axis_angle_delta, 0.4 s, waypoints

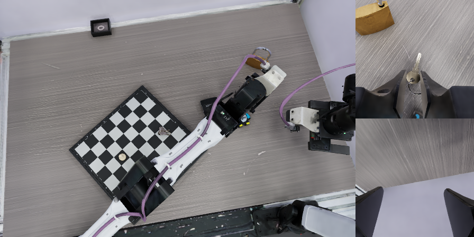R 219 -457 94, 1 -7 -100, 96 -28 3, 86. L 393 -297 50, 51 -73 -45, -82 -57 -1, 18. Camera 152 0 755, 26 -4 -96, -16 -99 0

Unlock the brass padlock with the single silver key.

right position: -0.5 0.3 0.0; rotation: 0.18 0.88 0.43 2.7; gripper: 8.7
left position: 0.1 0.0 -2.6; rotation: -0.19 0.25 -0.95 1.8; gripper: 0.0
